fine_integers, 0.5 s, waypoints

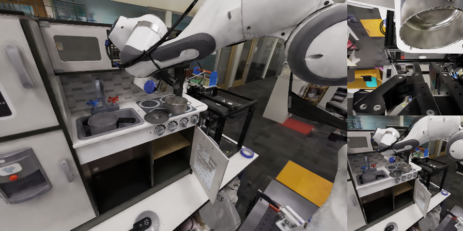R 639 26 649, -5 -73 -68, 100 -8 0, 18. Camera 154 464 859, 66 -58 -48, -64 -77 5
63894,2553,64896,18103,16715,-7887,1818

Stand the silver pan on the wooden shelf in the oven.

61532,1496,62698,16140,15977,-8968,3518
